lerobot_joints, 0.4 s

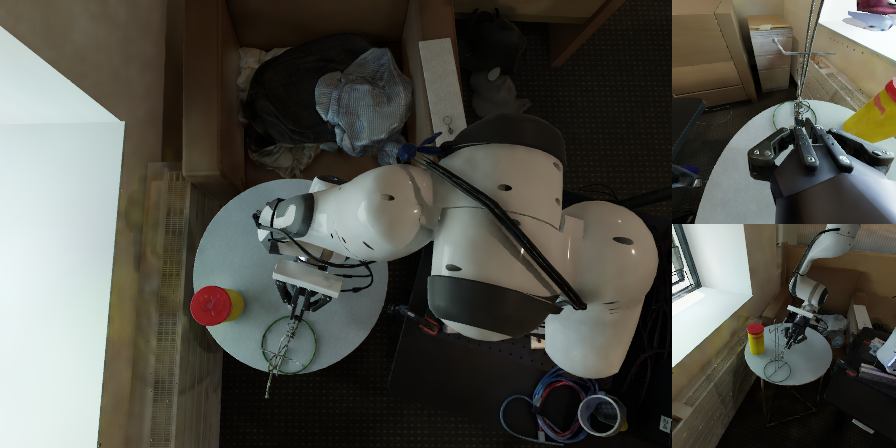R joints 0 32 2 -134 83 126 16, 437 193 32, 1 82 -57, 100 -1 0, 15. Camera 370 111 1011, 4 -15 -99, -96 -29 0
{"j1.pos": 0.4, "j2.pos": 31.8, "j3.pos": 2.4, "j4.pos": -134.3, "j5.pos": 83.3, "j6.pos": 125.6, "j7.pos": 15.5, "grip.pos": 17}

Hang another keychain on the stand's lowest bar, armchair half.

{"j1.pos": 1.3, "j2.pos": 33.1, "j3.pos": 3.1, "j4.pos": -134.3, "j5.pos": 87.5, "j6.pos": 127.0, "j7.pos": 14.1, "grip.pos": 0}
